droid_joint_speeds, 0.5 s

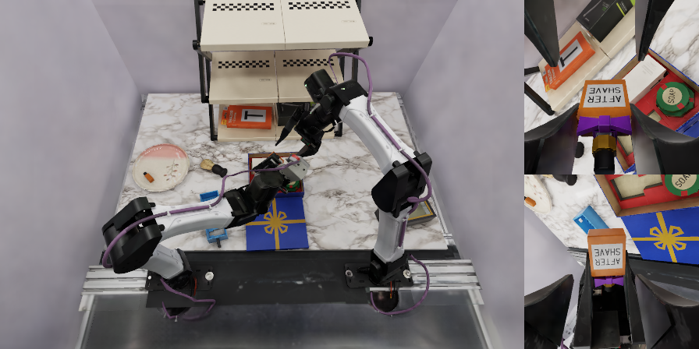R joints 27 113 118 -77 -25 58, 323 -31 226, 6 51 -86, -44 -76 -48, 63. L joints -61 82 46 18 -37 21, 293 10 186, 89 -38 -24, -45 -73 -52, 46. Camera -179 54 929, 51 -1 -86, -1 -100 0

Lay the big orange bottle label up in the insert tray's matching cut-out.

[0.00, 0.00, 0.00, 0.00, 0.00, 0.00, 0.23, 0.00, 0.00, -0.01, 0.02, -0.01, 0.00, 0.63]
